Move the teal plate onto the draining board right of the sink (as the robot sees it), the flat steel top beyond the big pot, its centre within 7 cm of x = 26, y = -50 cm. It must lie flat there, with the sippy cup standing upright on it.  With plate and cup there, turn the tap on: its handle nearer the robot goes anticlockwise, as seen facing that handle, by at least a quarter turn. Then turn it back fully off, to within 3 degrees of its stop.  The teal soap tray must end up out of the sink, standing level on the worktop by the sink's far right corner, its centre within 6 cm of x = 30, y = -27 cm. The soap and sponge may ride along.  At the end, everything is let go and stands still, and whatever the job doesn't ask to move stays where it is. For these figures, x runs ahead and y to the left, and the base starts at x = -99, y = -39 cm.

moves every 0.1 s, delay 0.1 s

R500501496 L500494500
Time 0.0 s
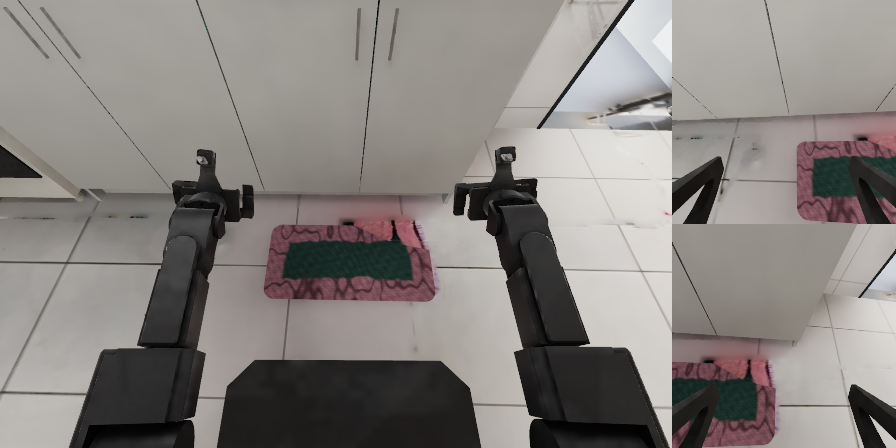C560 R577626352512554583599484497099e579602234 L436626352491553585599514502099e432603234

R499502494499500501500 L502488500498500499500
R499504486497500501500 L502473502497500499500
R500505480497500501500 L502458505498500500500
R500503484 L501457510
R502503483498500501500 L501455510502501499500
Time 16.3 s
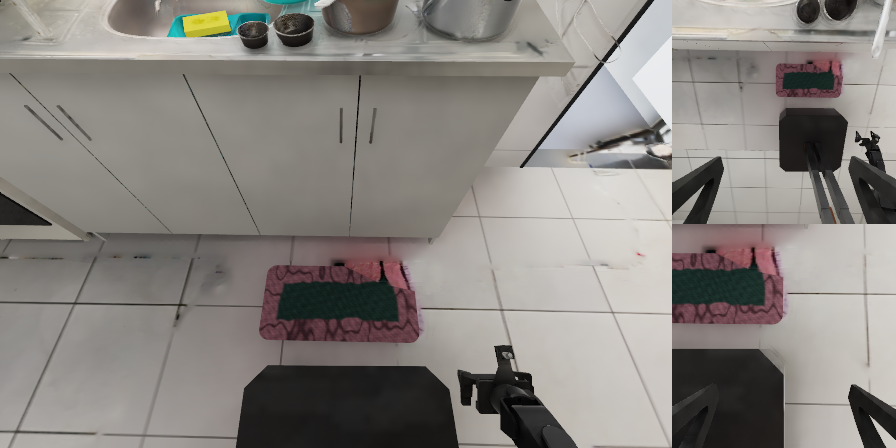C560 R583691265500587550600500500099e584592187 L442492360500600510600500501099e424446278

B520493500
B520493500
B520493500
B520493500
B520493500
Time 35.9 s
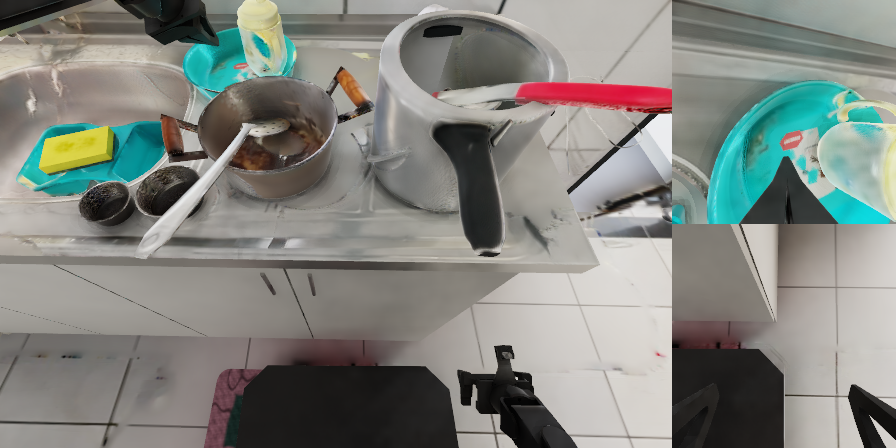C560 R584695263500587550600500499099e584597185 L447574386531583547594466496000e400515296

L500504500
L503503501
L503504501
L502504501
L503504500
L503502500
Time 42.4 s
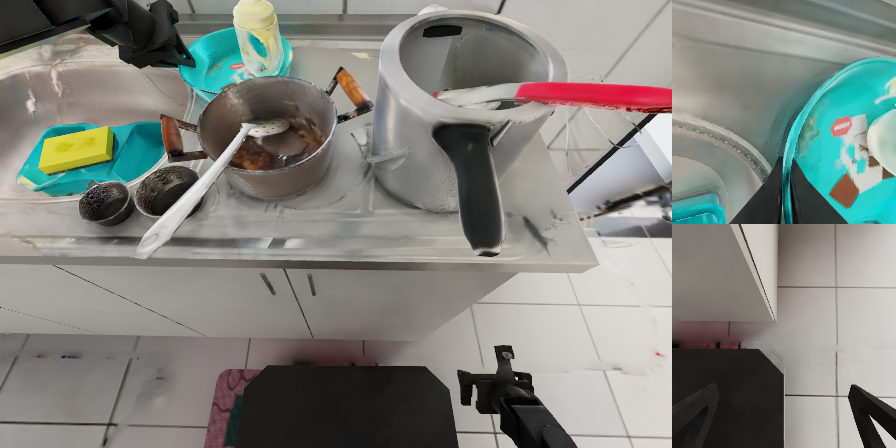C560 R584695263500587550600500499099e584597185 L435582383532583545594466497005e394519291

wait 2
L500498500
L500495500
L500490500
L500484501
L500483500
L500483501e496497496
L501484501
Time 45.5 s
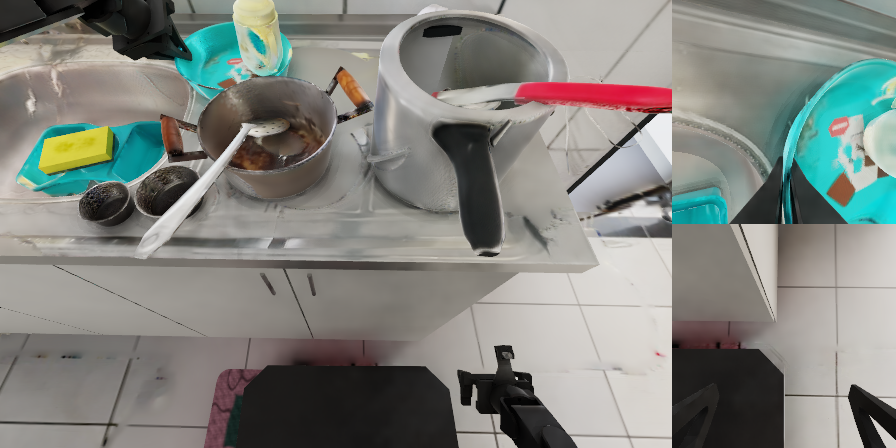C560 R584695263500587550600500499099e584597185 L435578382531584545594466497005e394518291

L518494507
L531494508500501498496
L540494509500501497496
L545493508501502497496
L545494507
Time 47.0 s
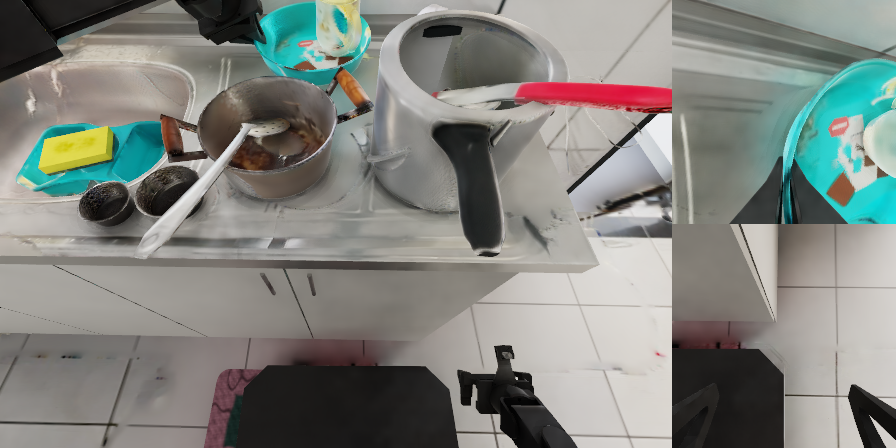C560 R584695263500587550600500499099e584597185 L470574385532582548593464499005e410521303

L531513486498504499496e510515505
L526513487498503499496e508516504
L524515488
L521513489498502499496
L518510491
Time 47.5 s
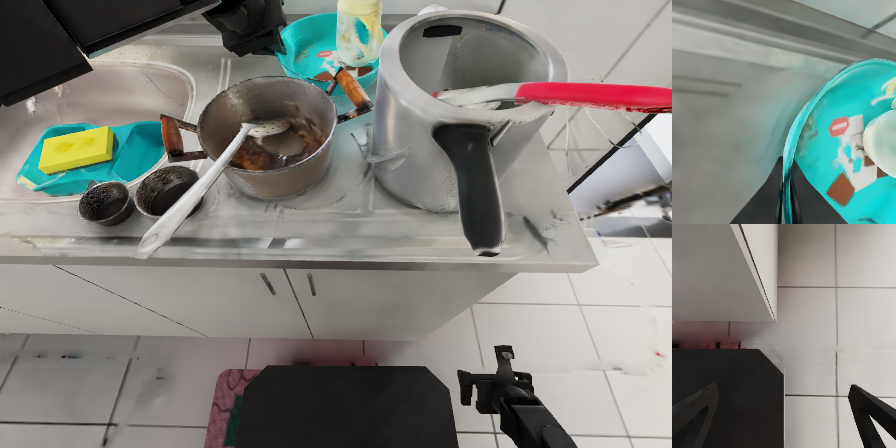C560 R584695263500587550600500499099e584597185 L478576382533582547593463499005e413524304

L516511491
L516513491
L516513491498503500496
L515513491499503500496
L513514492
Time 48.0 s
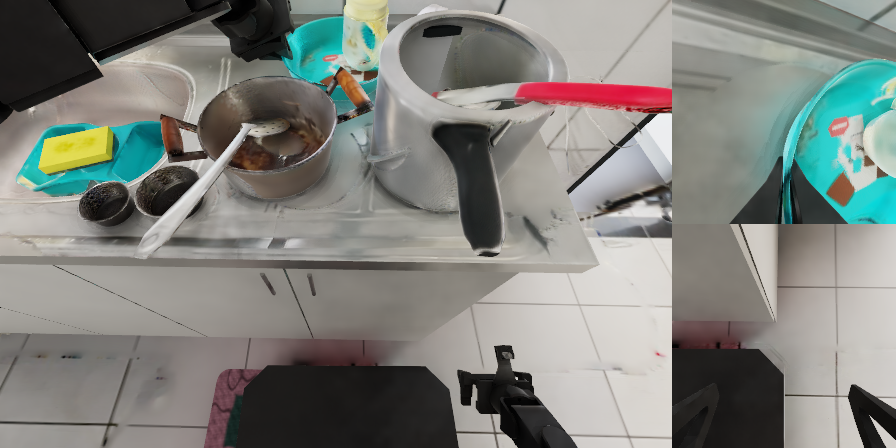C560 R584695263500587550600500499099e584597185 L480578381534582547593462499005e414526305

L512515491498502500496
L512513492
L512510493
L511509493
L510509493
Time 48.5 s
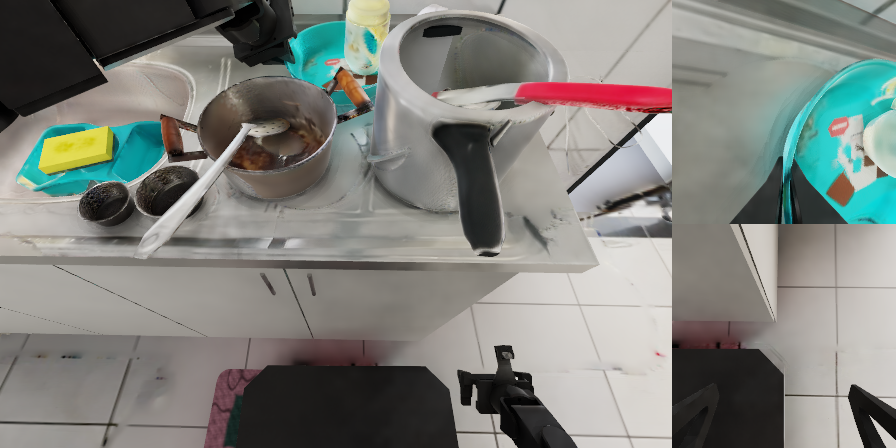C560 R584695263500587550600500499099e584597185 L481579381534582547593462499005e414527305

L510509493
L509507495499502500528
L505503497500502500528
L501501499500501500523
L498502500499500501505
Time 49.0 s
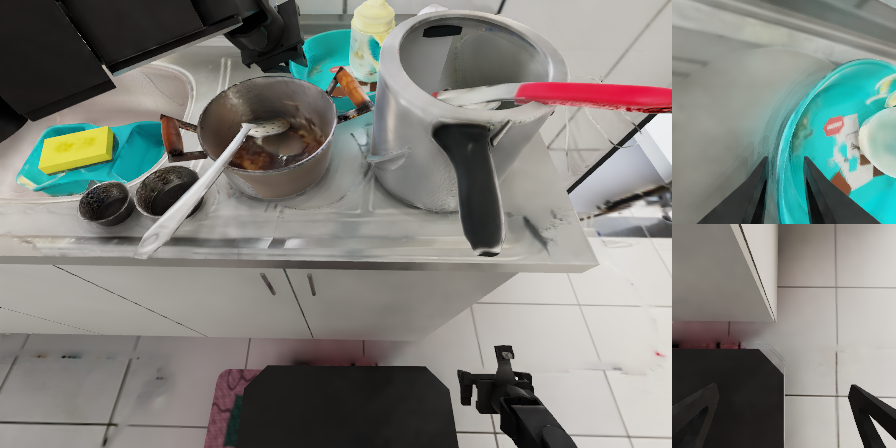C560 R584695263500587550600500499099e584597185 L484581379535582546592462497029e415528305

L498502500
L498501501
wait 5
L498497500
L496493499
L493485497
L489480496
L480471495502500500500
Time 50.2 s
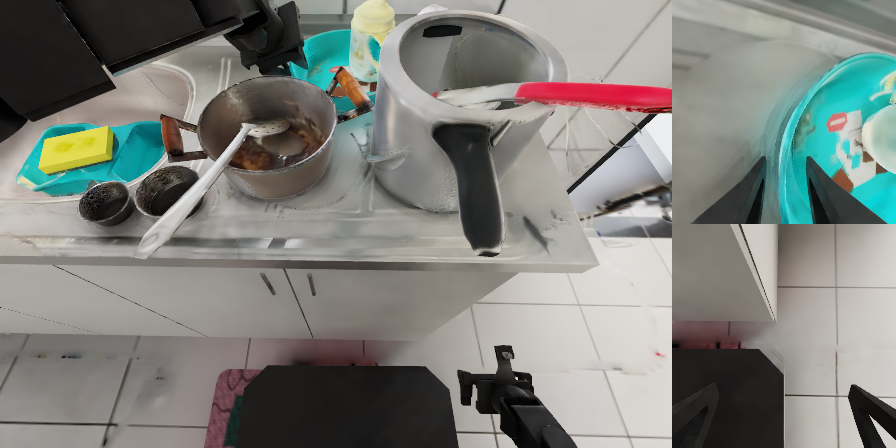C560 R584695263500587550600500499099e584597185 L484581378535583544593463498031e414527305

L471466495502499502500
L464470494501499503505
L464473494500499503505
L469480494500499503500
L467485493500499504500e479491485
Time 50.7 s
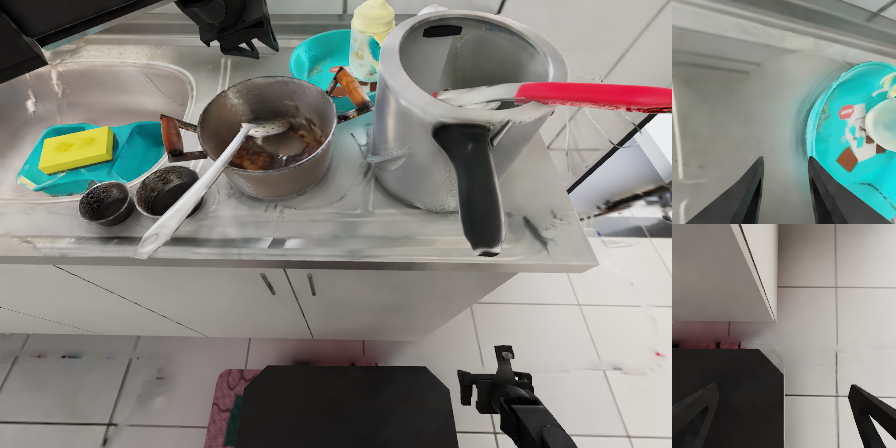C560 R584695263500587550600500499099e584597185 L471571375531585543594466500035e406520300

L464489491499500505500e479493484
L461491490499499504500
L459492490499498505500
L461493488499499506500
L463495487499499506500
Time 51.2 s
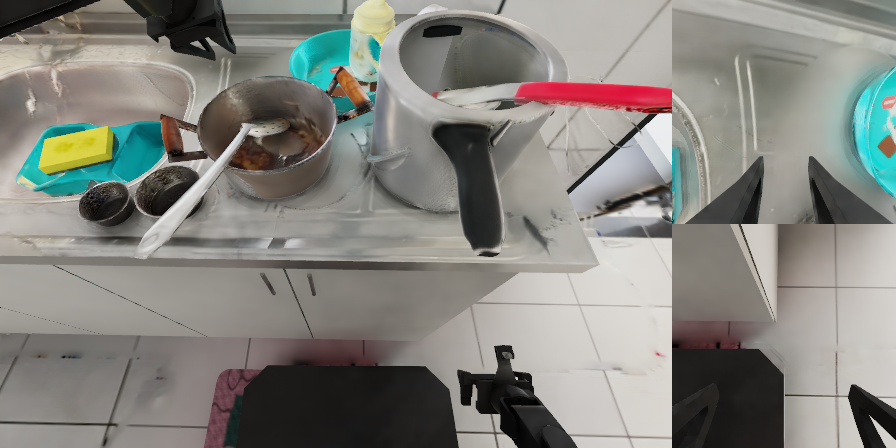C560 R584695263500587550600500499099e584597185 L454570371522589540597475502035e397517294

L475495490500499503500
L476499489500500503500
L474504486500500505500
L466507483499499506500
L466512483498499505500
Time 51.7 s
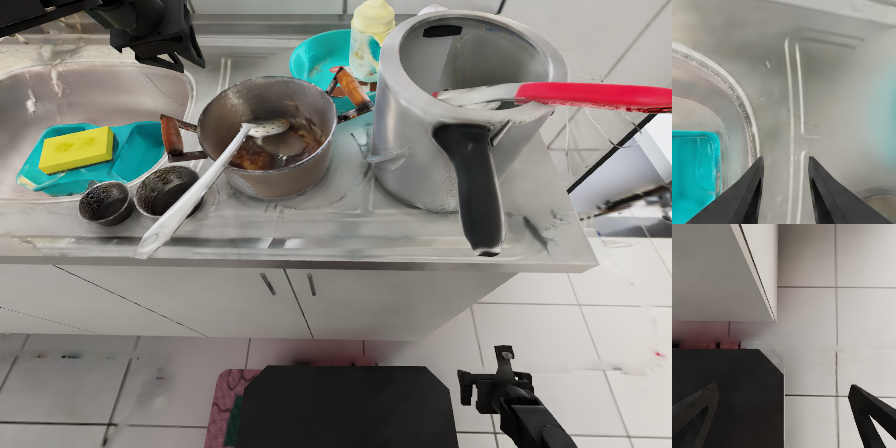C560 R584695263500587550600500499099e584597185 L441573366514592538599483503035e391516288

L470516483499499504500e484508481
L474519483499499503500e485511483
L478526481497499501500
L479523487498500502500
L482518490
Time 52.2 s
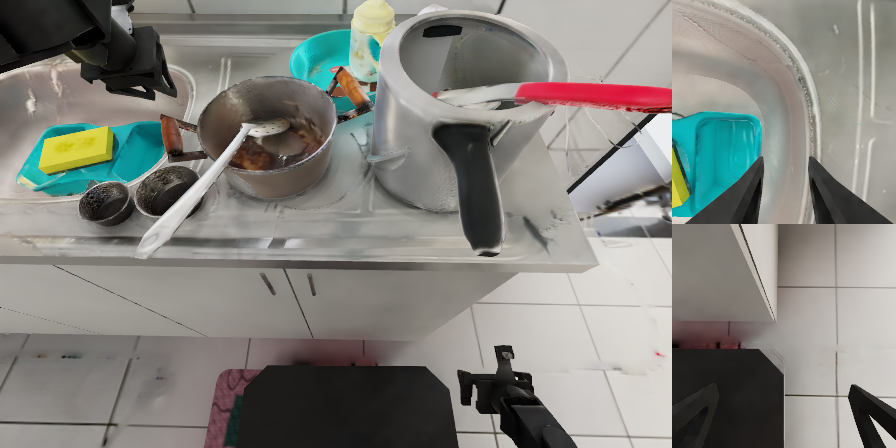C560 R584695263500587550600500499099e584597185 L428582360508593536599490505035e385518281

L485515491
L484514492498498501500
L486512494
L485512495
L484511495499497502500
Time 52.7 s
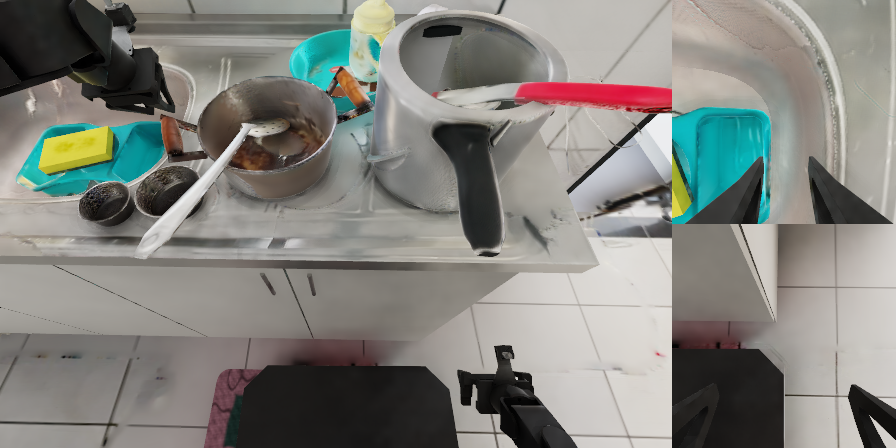C560 R584695263500587550600500499099e584597185 L426587358508593535600491503035e384520280

L483510495499497502500
L487507496
L487507496
L486508496
L485509495
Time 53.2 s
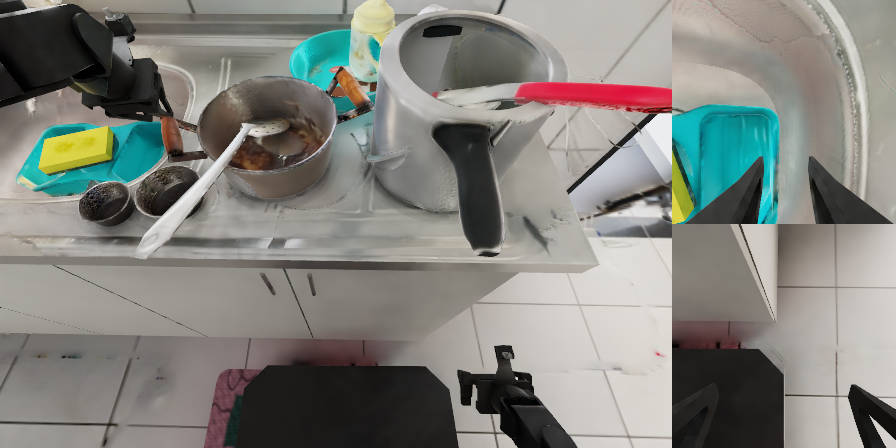C560 R584695263500587550600500499099e584597185 L424590357506593535600492503035e383521279

L486507495
L488504496
L490502497
L490502497
L492502498
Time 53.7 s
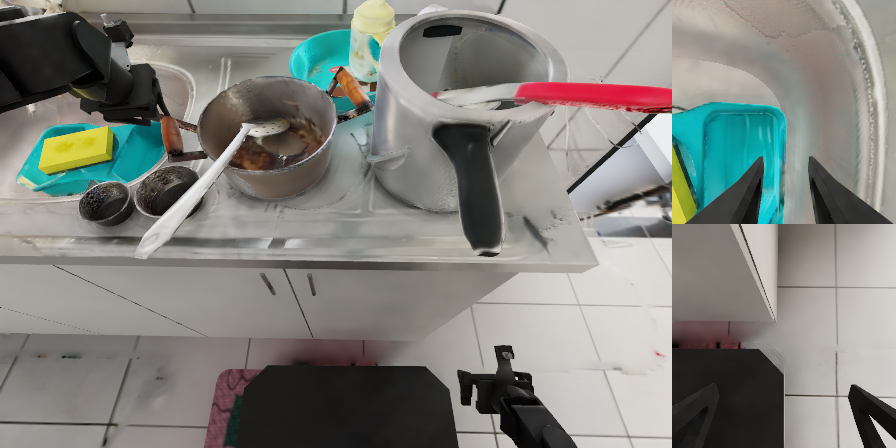C560 R584695263500587550600500499099e584597185 L422592357506594535600492504035e383522278

L496501499
hold
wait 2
L500503500
L500508501
L500517503
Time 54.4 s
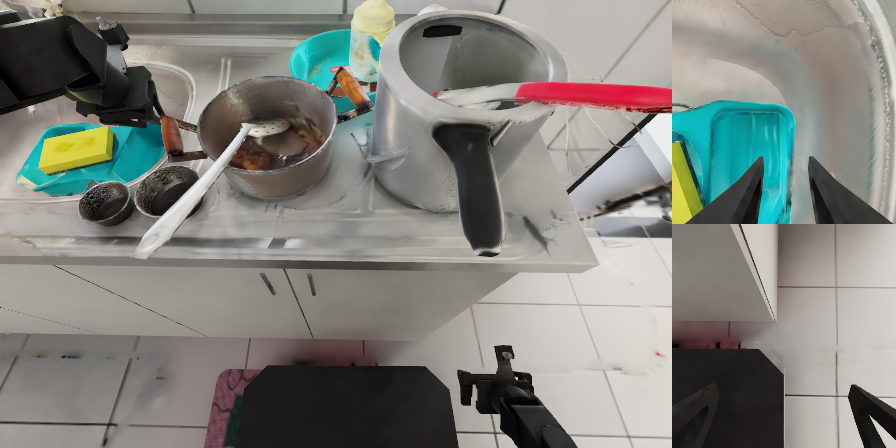C560 R584695263500587550600500499099e584597185 L420593356505594535600493505035e382522278

L501523504499501500500
L504527505
L508526506
L508521506
L506517505
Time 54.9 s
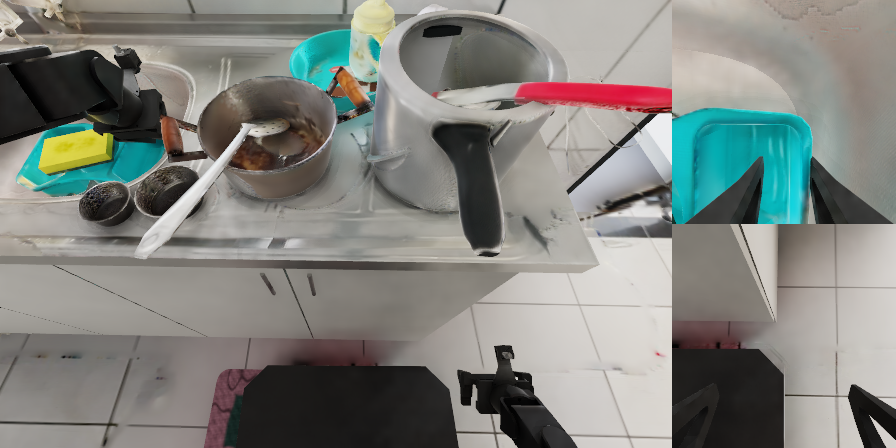C560 R584695263500587550600500499099e584597185 L419604358505594534600493505035e384527280

L505510504
L506507503
L507503503500502500477
L508501502500502500477
L507500502500501500487
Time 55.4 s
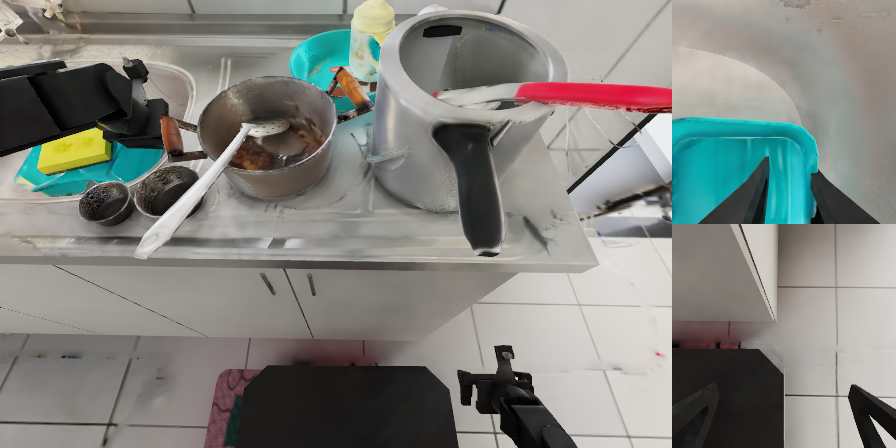C560 R584695263500587550600500499099e584597185 L418608359505594534600493505018e385529281

L506500502
L506500502
L506500502
L505499502500501500489
L505499501500501500489
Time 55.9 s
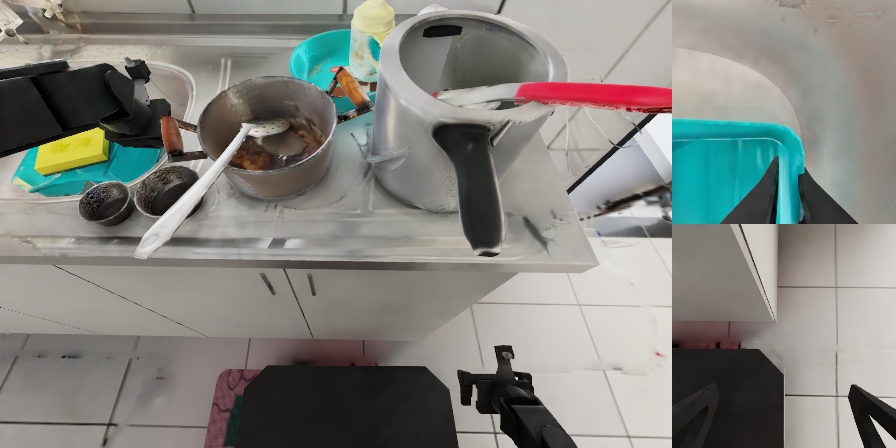C560 R584695263500587550600500499099e584597185 L419608359505594534600493505011e386529281

L503499500500500499491
L503499500500501499491
L503499500500501500491
L503497500500500501491
L503496500499500503491
L502491501500501507491
L502487499500502509492e504495505
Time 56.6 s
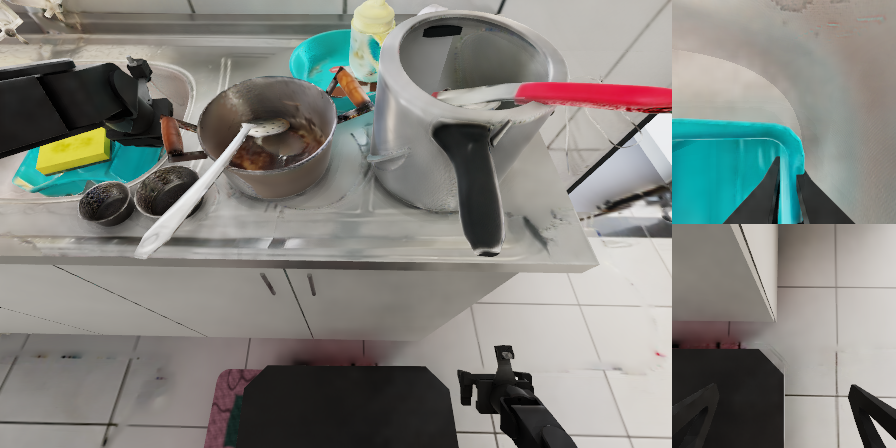C560 R584695263500587550600500499099e584597185 L419608359501594534600497506009e387529282

L503484498499502509493
L504481501500501509494
L505482503501501507500
L506484503502502504500
L502485505503501503500
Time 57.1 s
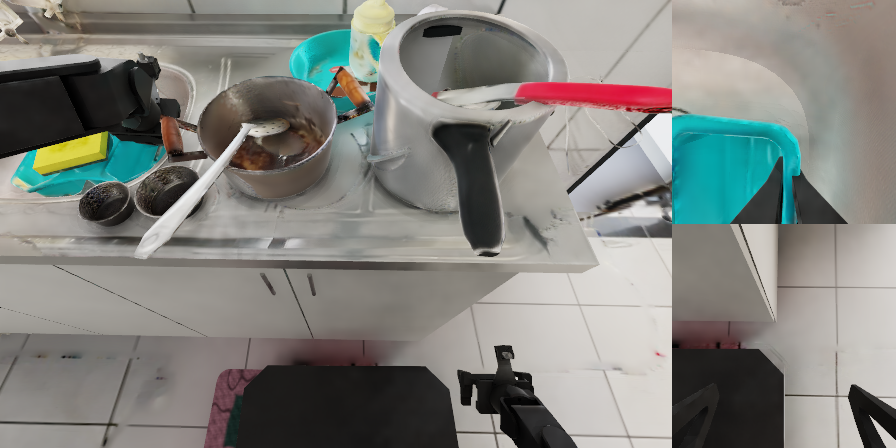C560 R584695263500587550600500499099e584597185 L419606358487594531599512505004e389528286

L502486505503501501497
L503486506
L503487505
L503486505
L503488505
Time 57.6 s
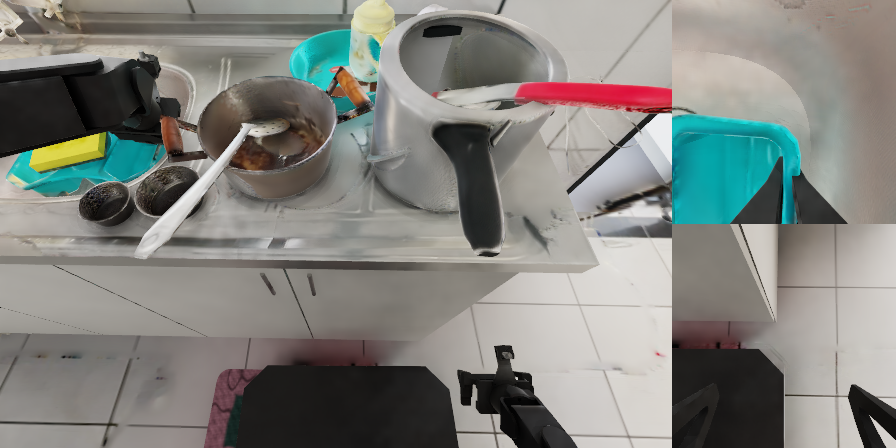C560 R584695263500587550600500499099e584597185 L419605358485594532599514505004e390527286

L502491503
L502493502
L502493502
L501495502
L501496501
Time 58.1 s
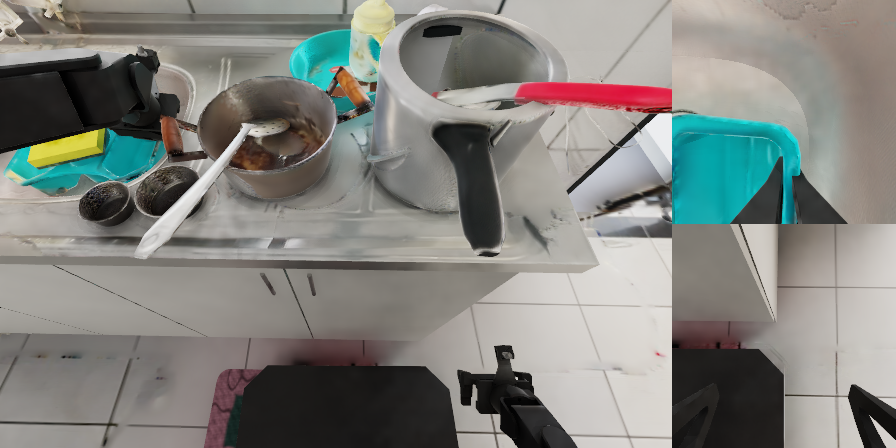C560 R584695263500587550600500499099e584597185 L419603358485593533599515505004e389526286

L501497501
L500498501
hold
hold
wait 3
L497502499
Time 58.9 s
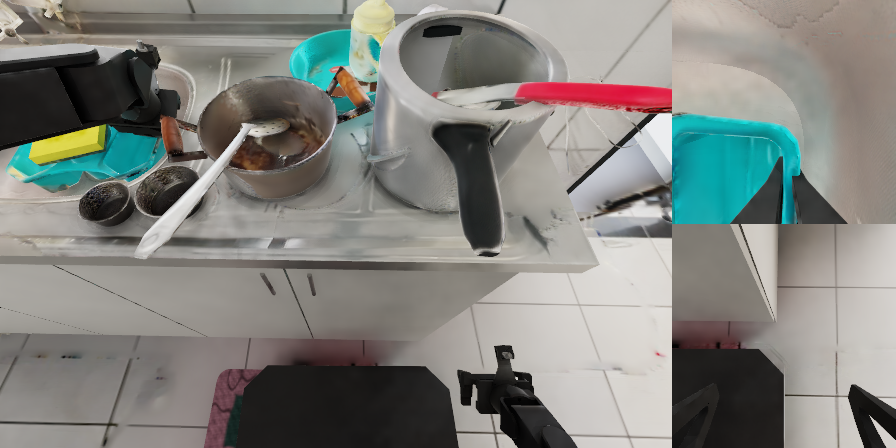C560 R584695263500587550600500499099e584597185 L420602359486593534599514504004e389526286

L497503499
L497499499
L497495499499501501497
L497485500499502501497
L496477501500503501497
L496469500501504500497
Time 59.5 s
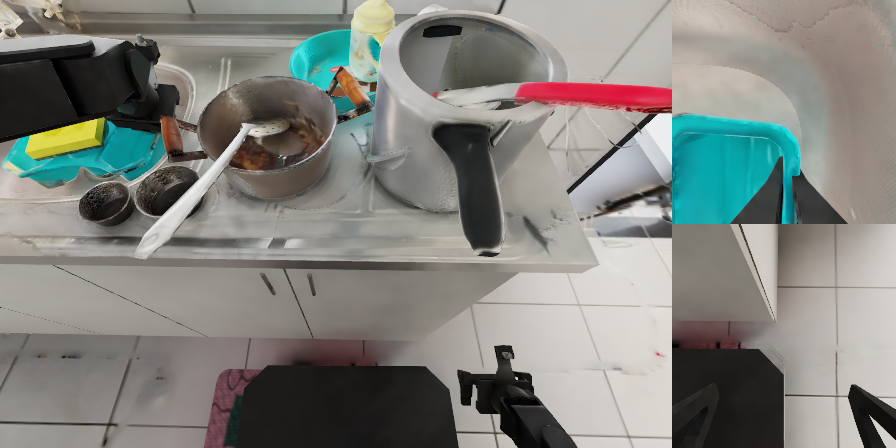C560 R584695263500587550600500499099e584597185 L421598360487594533599513501004e389523286

L493465498501505501497
L496460499501505501497
L502457500500505501497
L512461504500506501497
L517466508501505501497e504491504
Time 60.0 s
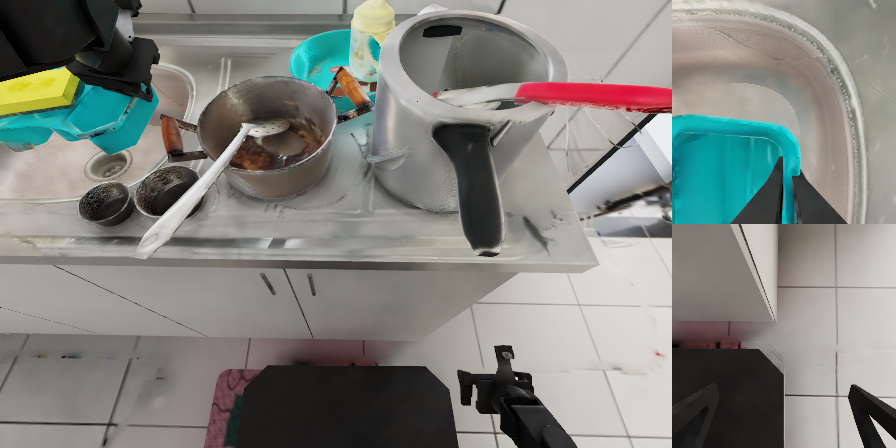C560 R584695263500587550600500499099e584597185 L422580360490594534599513493004e387515284

L524477512501504500497e511497512
L535484517501504498497
L527491514499503500497
L522491518
L520495522500499500497
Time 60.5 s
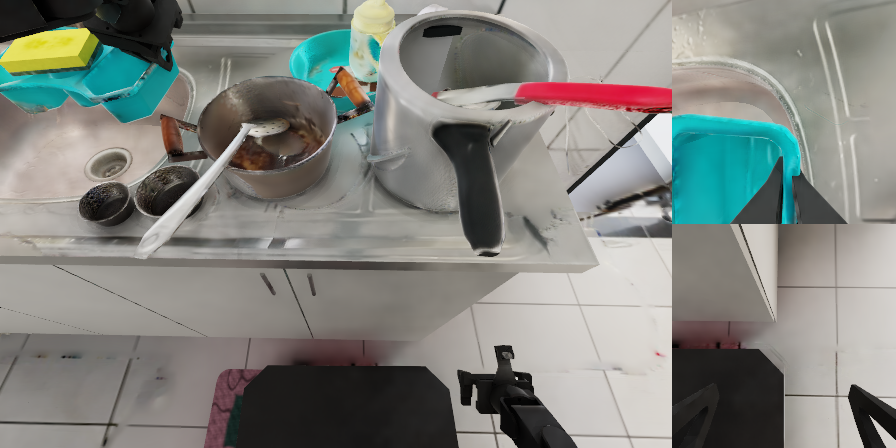C560 R584695263500587550600500499099e584597185 L435571365492593535598514485004e393512290

L521498521
L527499521500501500497
L525500522
L524501523
L526503522
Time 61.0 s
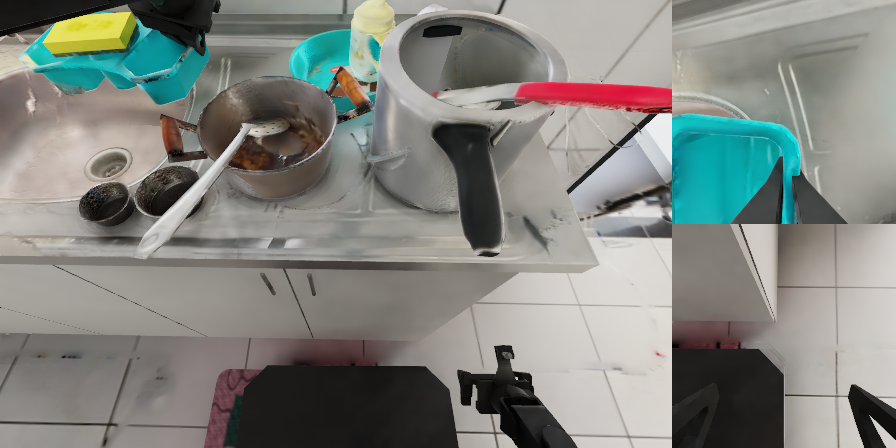C560 R584695263500587550600500499099e584597185 L447571375492593535598515484004e404512299

L527504522500499499497
L525505520
L526509519
L525512518
L520512514498499500497
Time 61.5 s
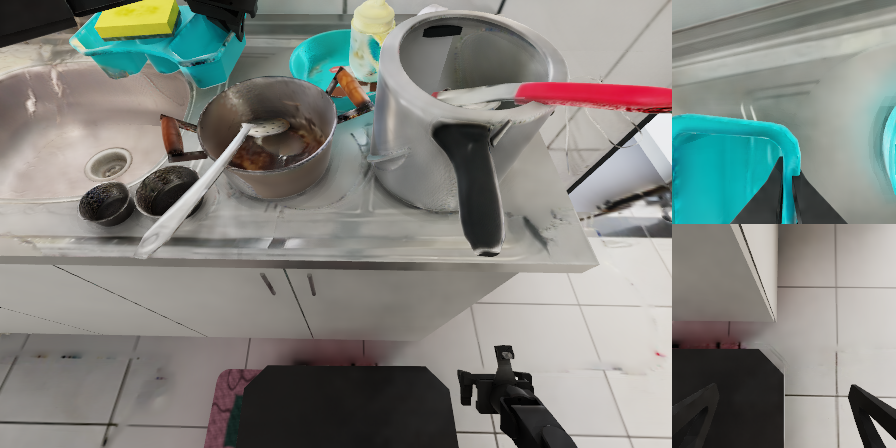C560 R584695263500587550600500499099e584597185 L461570384492593537597515483004e418513307

L516514511
L510516509
L508518507
L506516503
L505515502
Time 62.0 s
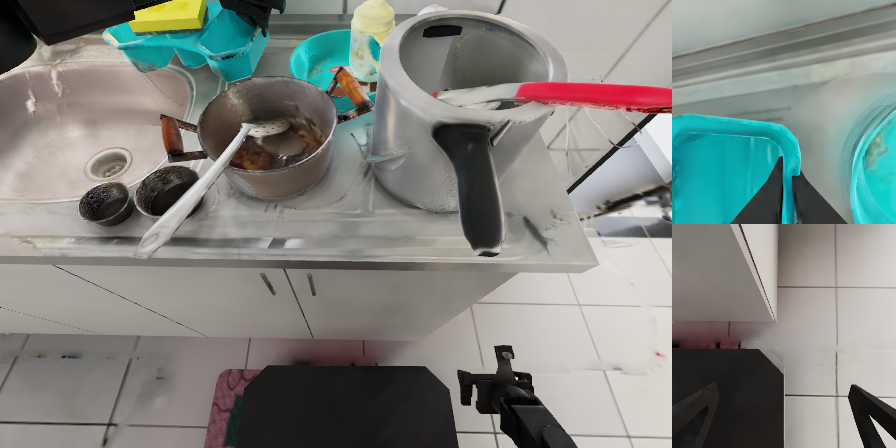C560 R584695263500587550600500499099e584597185 L470572390492592537597515483004e428514311

L503515502
L503516502
L503516501
L502516500
L501517499
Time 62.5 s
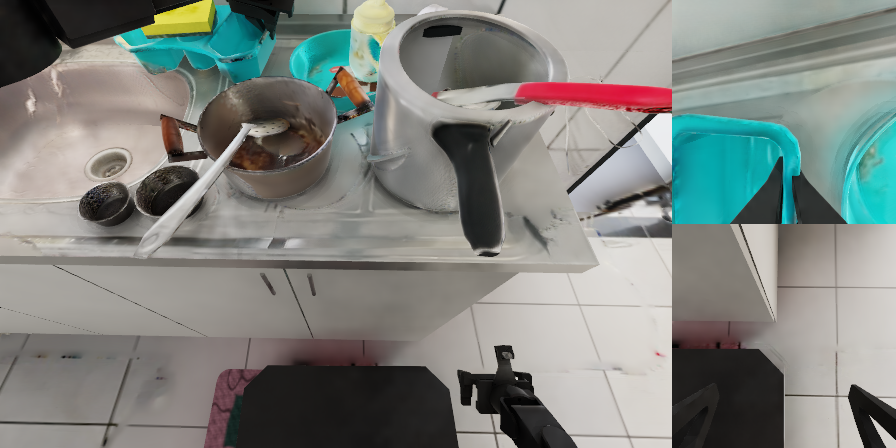C560 R584695263500587550600500499099e584597185 L472574391492592537597515483004e432515312

L500517498
L500516498
L500512498
L500511498
L499511498
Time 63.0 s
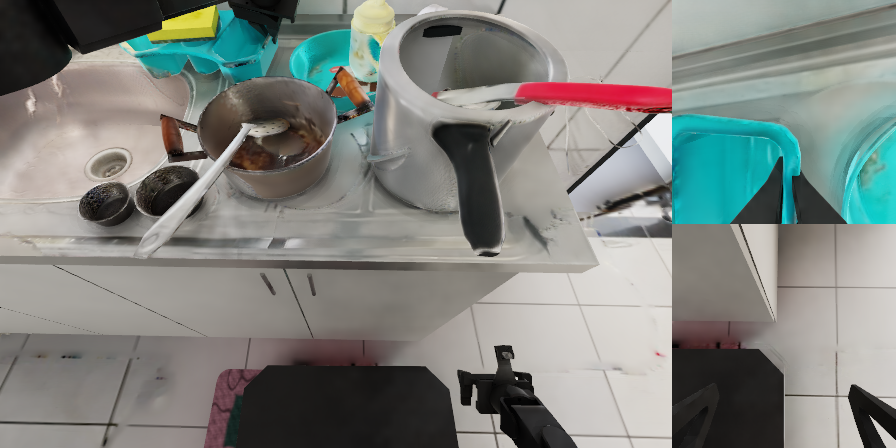C560 R584695263500587550600500499099e584597185 L472576392492592537597515483004e433516312

L499511498
L499510498498500499530
L500509497498500499530
L499504498499499500524
L499503499499499500505
L500503499
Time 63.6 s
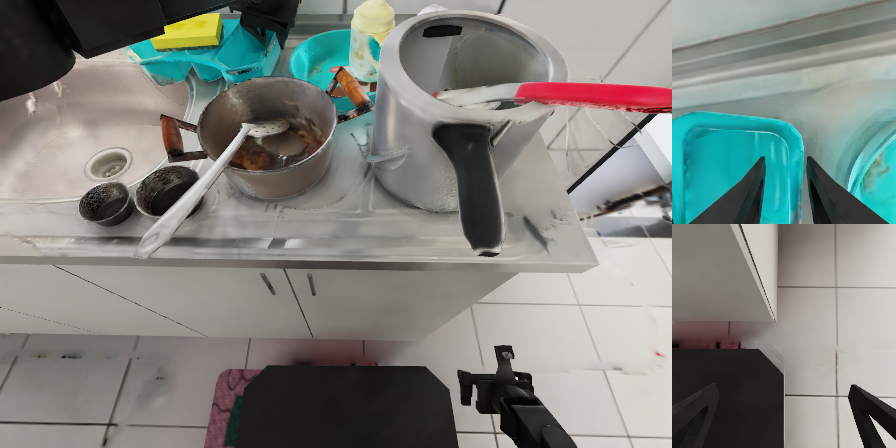C560 R584695263500587550600500499099e584597185 L472578391492593536597515483032e433517312

L501502499
hold
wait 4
L500496499
L500493499
L501485498
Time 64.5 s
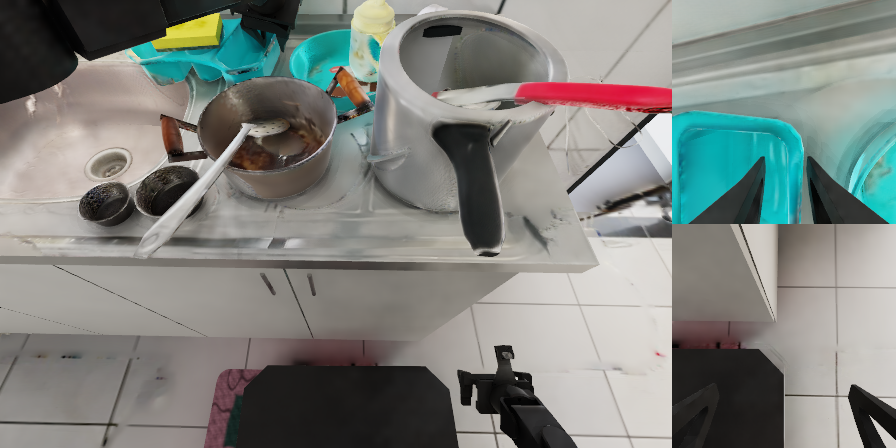C560 R584695263500587550600500499099e584597185 L472579391492593535598515484032e433517312

L501476497
L499467495502502501500
L495457495504503503500
L483454494504503507528
L477457490503503509528
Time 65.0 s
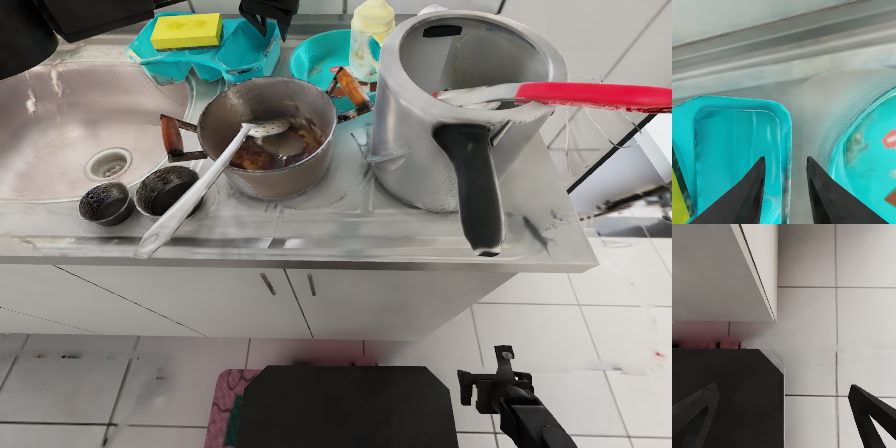C560 R584695263500587550600500499099e584597185 L473571388491594534597516482037e431512312

L471461488504505513518
L467463486505506515500
L464468485504506516500
L463473485504507517500e482462484
L472479489503505513500e489466486
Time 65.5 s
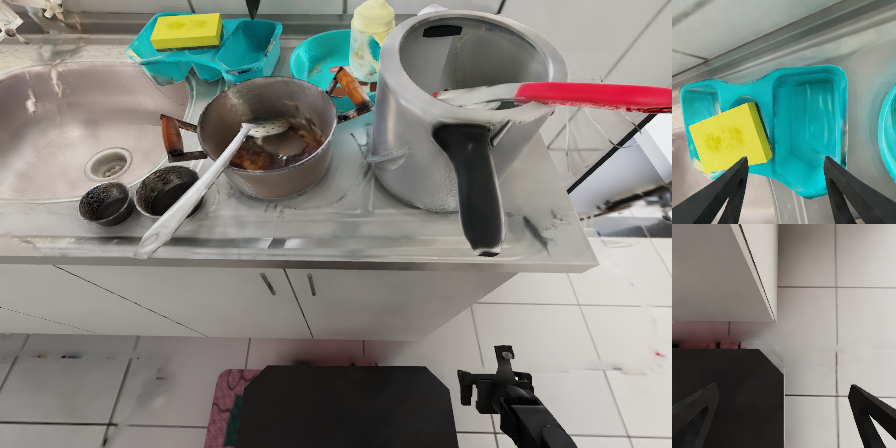C560 R584695263500587550600500499099e584597185 L460557382474588538590537476059e422501307

L470480489503505513500
L466483489503506514500
L466487489502504512500
L464486491503503512500e486480485
L464486492504505515500e486481485
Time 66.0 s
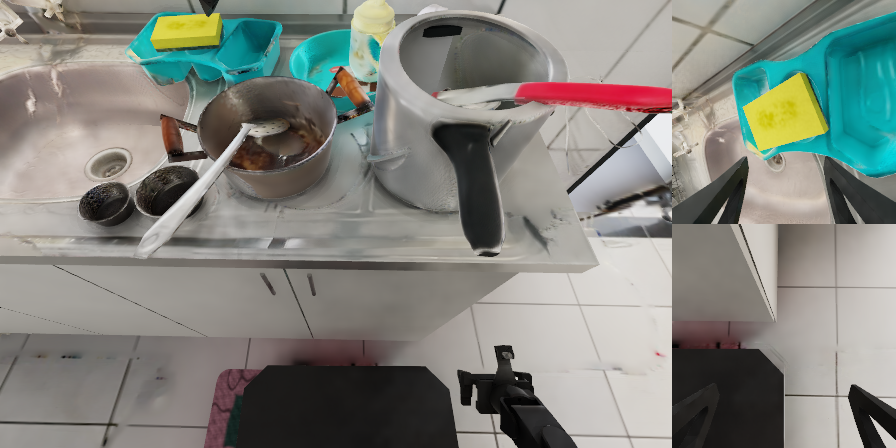C560 R584695263500587550600500499099e584597185 L446553377459580543578555470059e417491302

L467487492503505513500
L464493491501503511500
L460494493503504514500
L464493493503504512500
L463495492502504512500e474505485
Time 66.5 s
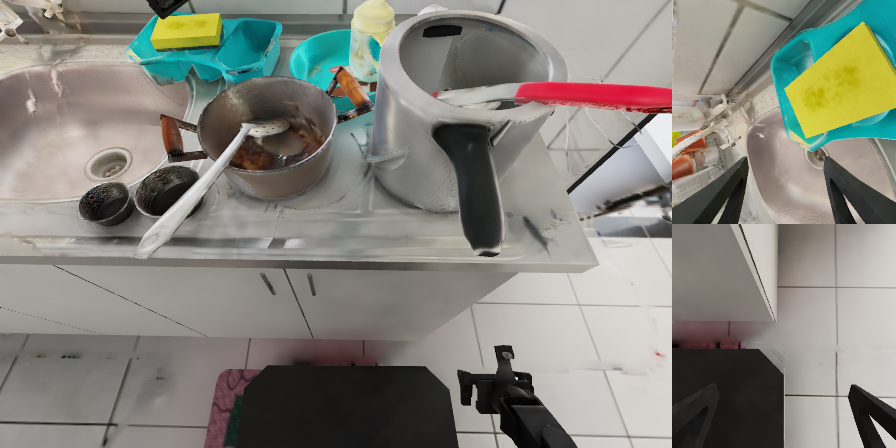C560 R584695263500587550600500499099e584597185 L431551375446568550561572467059e411488297

L461494494502505513500e471510484
L463501491501502508500
L463506490501503510500
L465505491500505513500
L465504490500503512500e473517483
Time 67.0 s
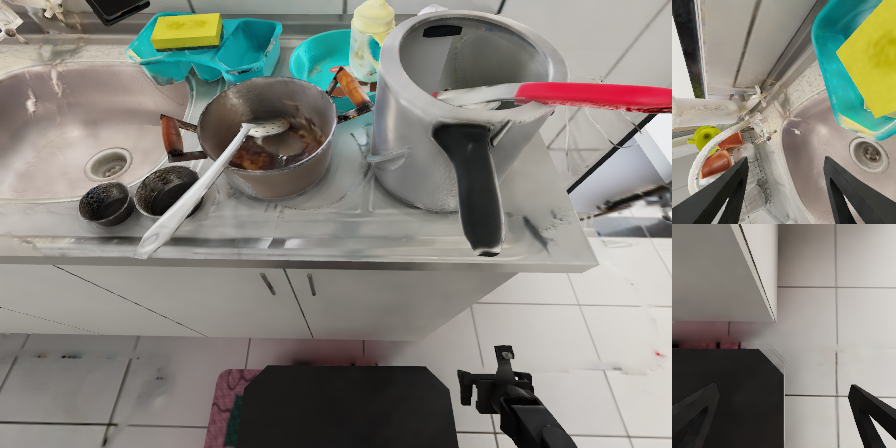C560 R584695263500587550600500499099e584597185 L415550374437553557541585467059e401490291

L462501491501503512500e469522480
L461506490501503509500
L463504491501503510500
L464503491501503511500e478515481
L462501492502504514500e476519478
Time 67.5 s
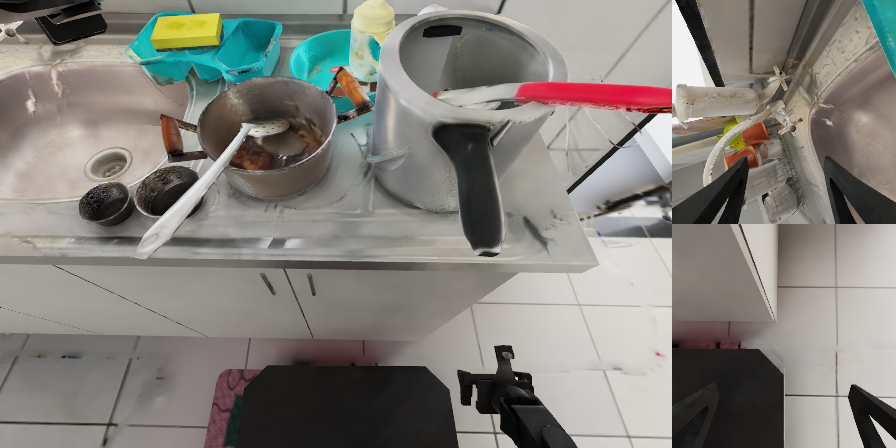C560 R584695263500587550600500499099e584597185 L399550372432536563518592466059e392497285

L461507490501501509500
L460507493501501511500
L460505498502503515500
L465510495500501511500e486519486
L463518496500500511500e486526488
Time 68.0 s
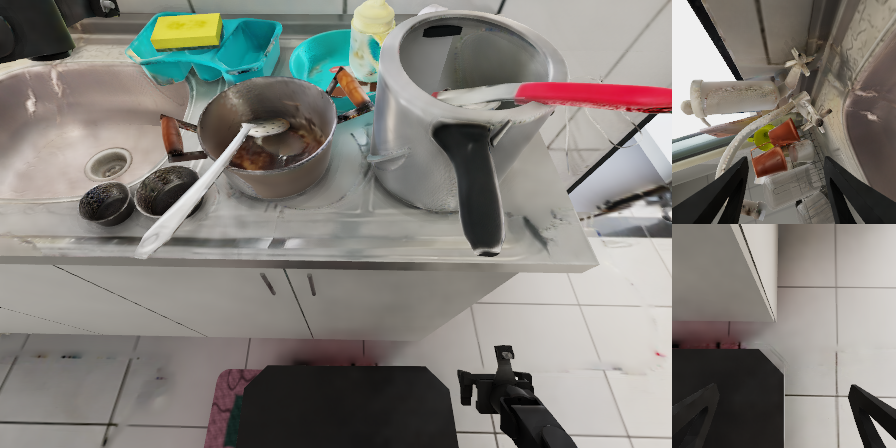C560 R584695263500587550600500499099e584597185 L385552372432519571494595469059e385503279

L465519502503502511500
L472512502501500509500
L477511502501499509500
L483513506501502509500e501517503
L485521506499502509500e502521505
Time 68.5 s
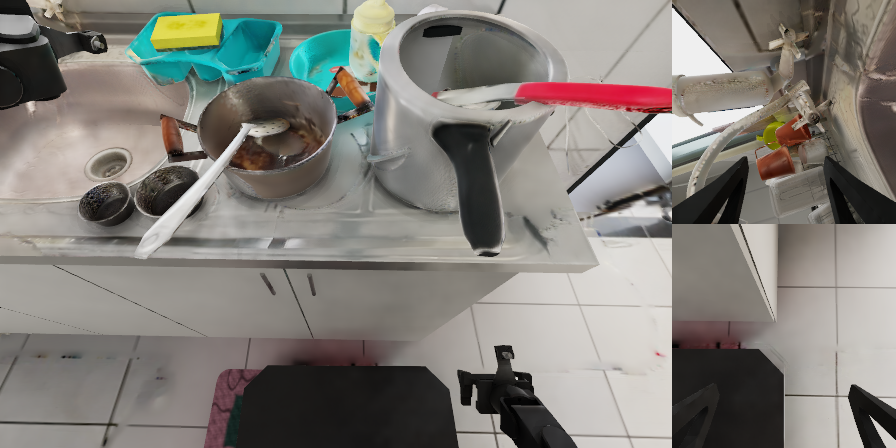C560 R584695263500587550600500499099e584597185 L375559374433506574477593472059e383511278

L490512503500500505500
L494502505502500504500
L497500507503501504500
L497506506501501504500
L496506504500501504500
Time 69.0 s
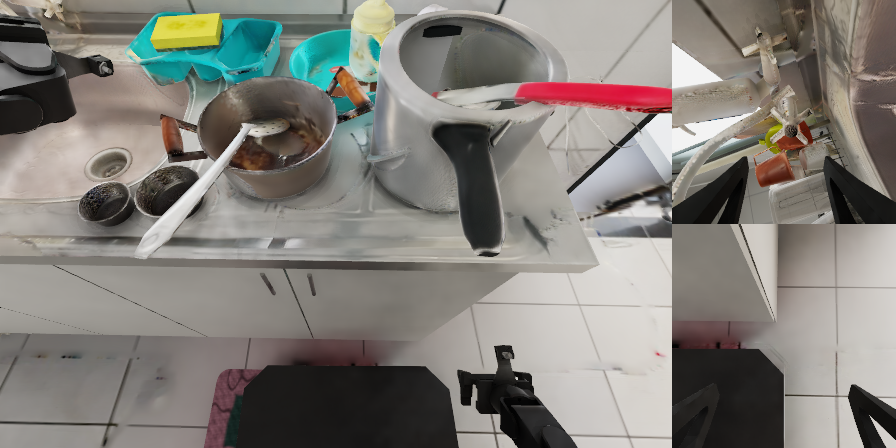C560 R584695263500587550600500499099e584597185 L371566376433500575470591473059e385518281

L495504503500501504500
L496504503500501504500
L496506503500501504500e501510501
L497506503500501504500e501509501
L496503501
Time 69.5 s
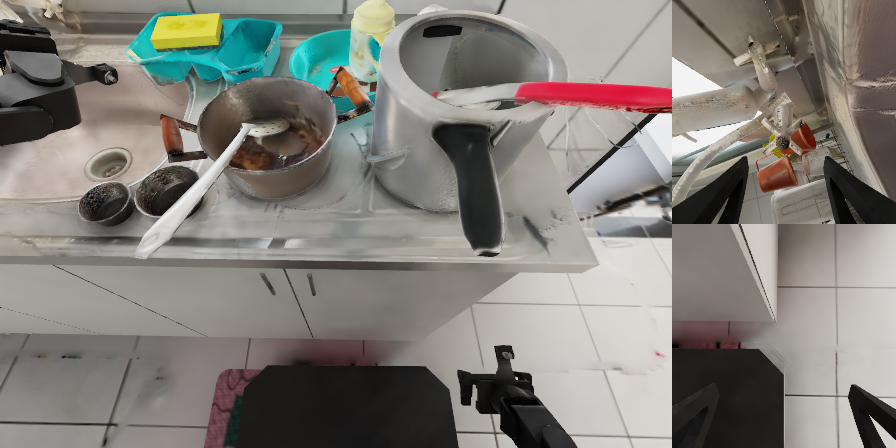C560 R584695263500587550600500499099e584597185 L370569378435497576465590473059e386521282

L499496502
L500495502
L501495502
L500495501
L500495501
L500496501
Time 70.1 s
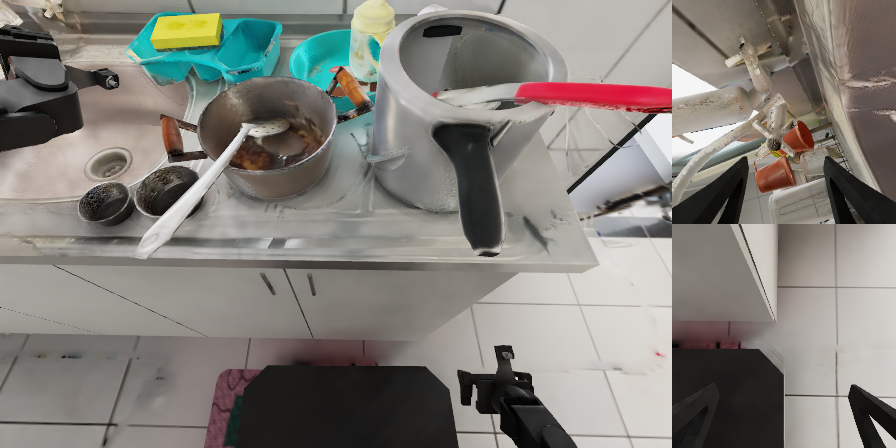C560 R584695263500587550600500499099e584597185 L370570378435496576464589473059e386522283

L500496501
L499496501
L499497501
L499497500
L500498500
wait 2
L497496504
L495494509
L491492512
L492492513
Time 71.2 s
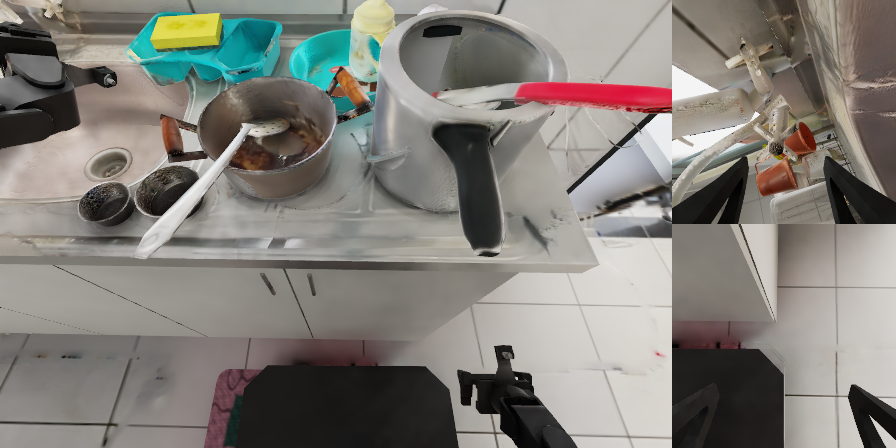C560 R584695263500587550600500499099e584597185 L368569380436496576463589473059e387522283

L492492511
L492493509
L493493508
L495494507
L495495507
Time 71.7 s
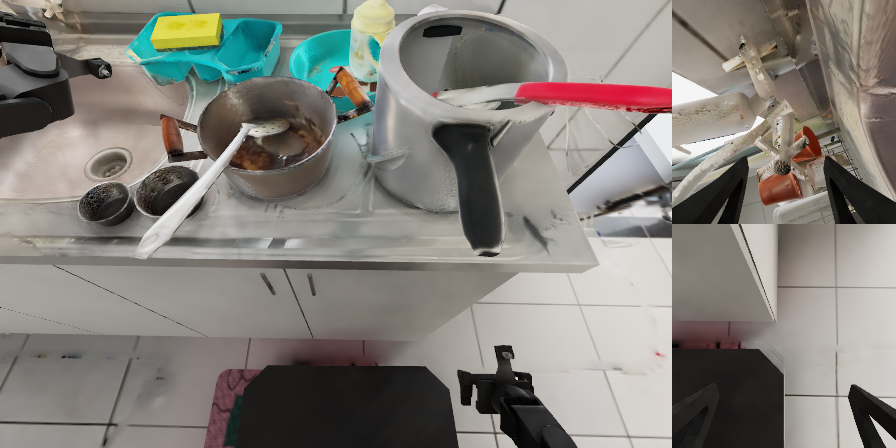C560 R584695263500587550600500499099e584597185 L365568384436495576462589473059e389523285

L494496508
L495496506
L497497503
L500499501
hold
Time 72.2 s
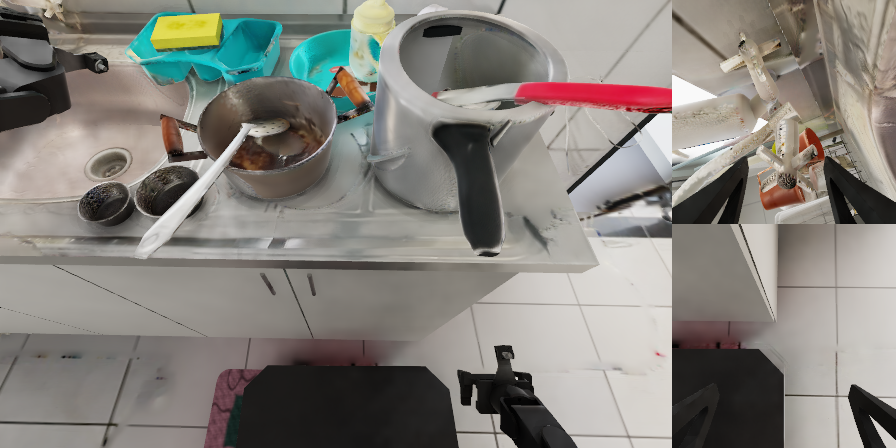C560 R584695263500587550600500499099e584597185 L364567386435495576462589474059e390523287

hold
hold
hold
hold
L499498500
